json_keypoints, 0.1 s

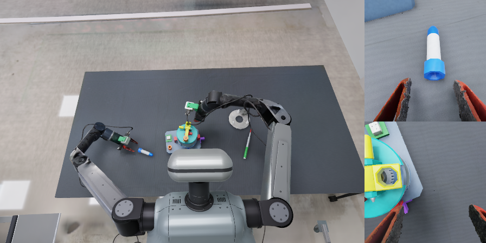R 486 -29 214, 15 29 -94, 95 -30 6, 59. L 373 347 37, -32 -77 -55, -92 39 -1, 42. Camera 23 44 1189, 40 1 -92, -3 -100 -2
{"right": {"points": [468.1, -64.0, 327.1, 449.0, -17.2, 211.4, 523.8, -40.7, 216.2]}, "left": {"points": [411.9, 440.0, 102.8, 344.8, 359.3, 37.0, 401.5, 335.3, 37.4]}}

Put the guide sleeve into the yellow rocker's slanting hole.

{"right": {"points": [506.7, -167.8, 263.9, 504.5, -108.3, 152.4, 567.0, -157.6, 153.2]}, "left": {"points": [412.0, 440.0, 102.8, 344.4, 359.5, 37.1, 402.0, 335.1, 37.4]}}
